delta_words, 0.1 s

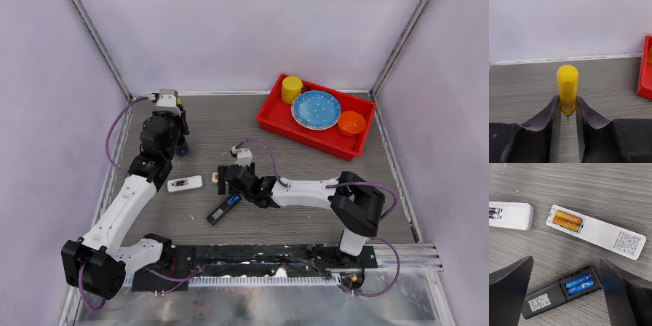R -68 864 414, -42 59 68, 91 30 30, 76. L -211 635 545, 6 7 100, 100 1 -6, 15. Camera 953, -2 87 49, 100 2 0

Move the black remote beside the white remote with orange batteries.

R right 14 down 14 near 15 tipnear 8 cw 15 tipright 8 L close 15
